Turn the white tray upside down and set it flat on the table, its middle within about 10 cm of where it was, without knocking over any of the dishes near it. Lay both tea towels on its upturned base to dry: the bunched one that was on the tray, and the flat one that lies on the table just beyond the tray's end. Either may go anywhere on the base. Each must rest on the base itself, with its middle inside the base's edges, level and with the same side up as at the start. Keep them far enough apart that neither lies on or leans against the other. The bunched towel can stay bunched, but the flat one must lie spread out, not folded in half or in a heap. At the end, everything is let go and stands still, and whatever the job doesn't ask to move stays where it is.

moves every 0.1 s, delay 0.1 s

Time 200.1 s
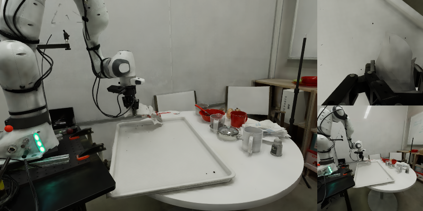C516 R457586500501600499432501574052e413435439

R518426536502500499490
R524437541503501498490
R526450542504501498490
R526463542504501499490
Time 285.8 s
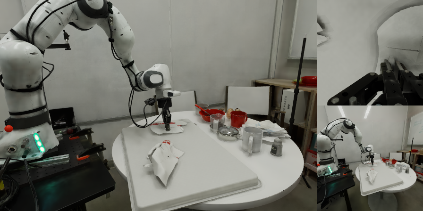C516 R506608481505598482478519596009e429460458

R484493483512496504491
R485494485510496503491
R485494486509497502491
R485495487508497502491
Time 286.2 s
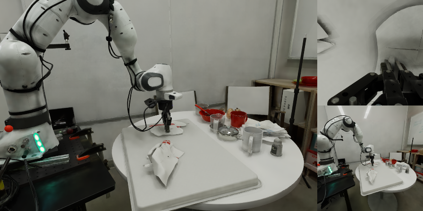C516 R505608477502600492477508597009e434457451

R486495487507497502491
R486496486507497502491
R486496488505497501491
R487495489503497500491
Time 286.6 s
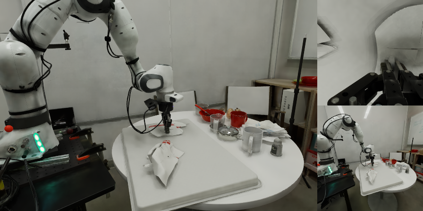C516 R505608476500600499477501597009e436456446

R487495491501497500540
R487495493501497500540
R487495494501497500540
R490494495501497499531
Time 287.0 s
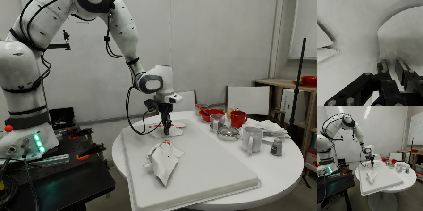C516 R503609474499600499476501597028e436456445

R492492497501497499522
R494492498501498499514
R496492499501499500505
R499495500
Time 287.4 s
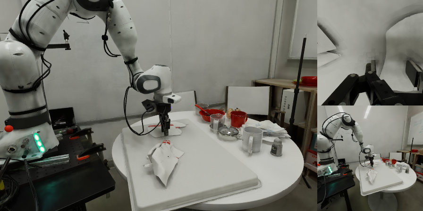C516 R501608474500600500474500597051e435454444

R501498500
R501500500
R501502500
R501503500
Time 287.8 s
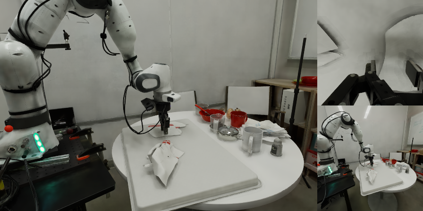C516 R501607473500600500474500597051e435453444

R501502500
R501502500
R501502500
R501502501
R501502501
R501502501
R501502500
R501502500
R501502501
R501502501
R501501501
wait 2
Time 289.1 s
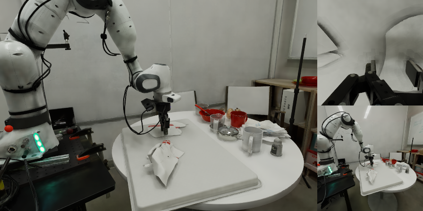C516 R501607473500600500474500597051e435453444

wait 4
R499490497
R497480495
R494461490500500500512
R491444485500500500512
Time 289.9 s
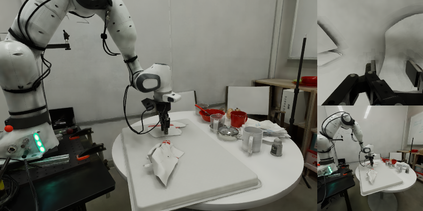C516 R502605474499600500474499597052e433451442

R487430479499500499518
R483422475499499499509
R479420472499499499515
R477421472498499499508
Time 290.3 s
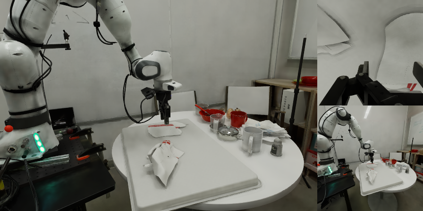C516 R502587470499600501475499597071e425441436

R476425473498499499514
R477429474498499499507
R479442478498500499509
R481454482
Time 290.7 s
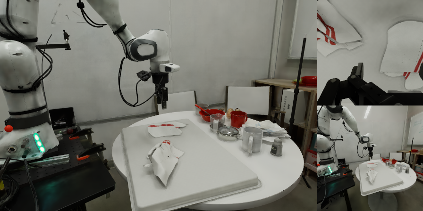C516 R499566465499600501474499596085e414431428

R484472486
R487486490
R490495492
R492498492
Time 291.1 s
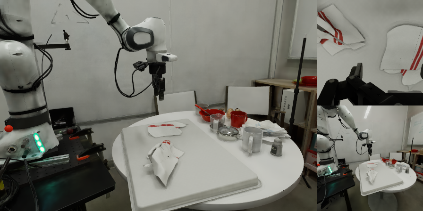C516 R496560463499600502473498596088e407428424

R494498493
R495497494
R496497495
R497496497
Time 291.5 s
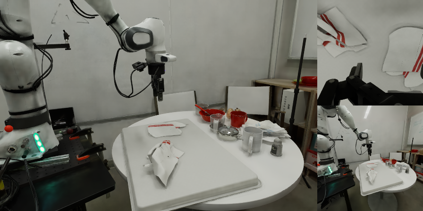C516 R495560461499600499474500597088e407427423

R498497499
hold
hold
R502501500
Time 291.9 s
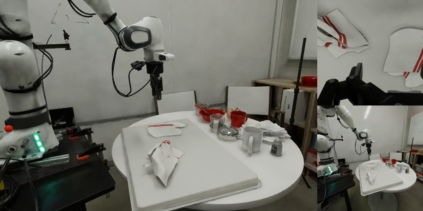C516 R494559461500600499474501597088e405427422

R503502500
R503502501
R502502501
R502502501
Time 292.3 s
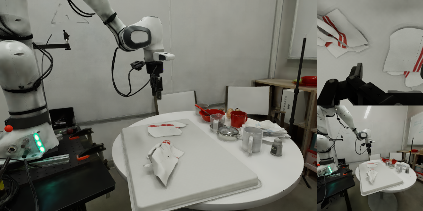C516 R494559461500600499475501597088e405427422

R501502501
R501502501
R501502500
R501502500
R501502500
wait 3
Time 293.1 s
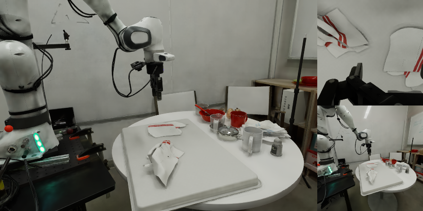C516 R494560461500600499475501597088e405427423

hold
hold
hold
hold
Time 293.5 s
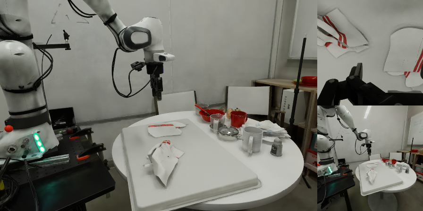C516 R494560461500600499475501597088e405427423

hold
hold
hold
hold
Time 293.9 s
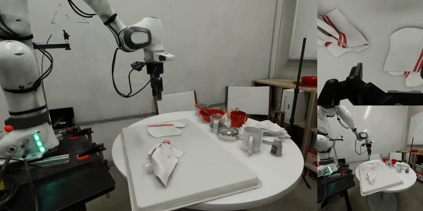C516 R495559461500600499475501597088e405427423

hold
hold
hold
hold
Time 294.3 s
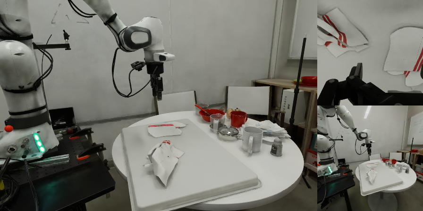C516 R495559461500600499475501597088e405427423

done
